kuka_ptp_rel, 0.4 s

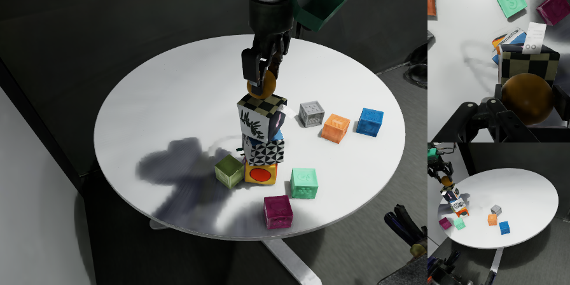R joints 3 20 25 -112 -11 132 6, 547 286 280, 2 2 -100, -49 87 0, 56. Camera 144 553 604, 66 -24 -71, -41 -91 -8

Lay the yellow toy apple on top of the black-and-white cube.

PTP_REL {A1 -0.15, A2 0.02, A3 0.11, A4 0.02, A5 -0.05, A6 0.03, A7 -0.01}
GRIP(15.7)
